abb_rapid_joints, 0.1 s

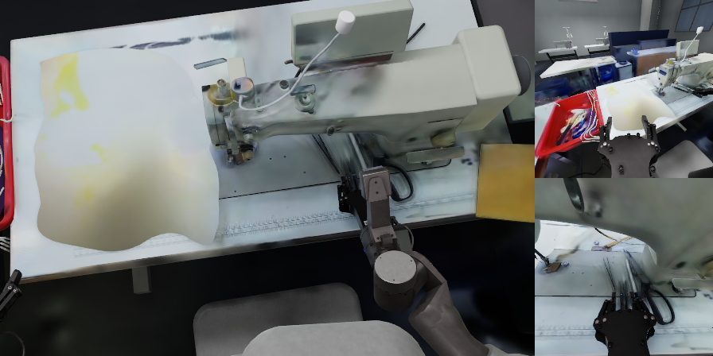R joints -25 29 -24 -127 30 30 -39, 375 -174 33, 83 3 -56, 3 -100 0, 31. L joints 50 16 -70 -123 -39 20 -66, 260 440 240, 89 -36 -27, -37 -93 -1, 70. Camera 110 39 1057, 28 -4 -96, -15 -99 0
T_ROB_R: MoveAbsJ [-25.0,29.0,-24.2,-126.8,30.2,29.9,-38.9], vmax, fine, tool0;
T_ROB_R: g_MoveTo 31.3;
T_ROB_L: MoveAbsJ [50.5,16.0,-70.2,-123.0,-38.5,20.4,-65.9], vmax, fine, tool0;
T_ROB_L: g_MoveTo 70.2;

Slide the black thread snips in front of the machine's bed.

T_ROB_R: MoveAbsJ [-25.0,29.2,-24.3,-126.0,30.0,29.3,-38.6], vmax, fine, tool0;
T_ROB_R: g_MoveTo 28.7;
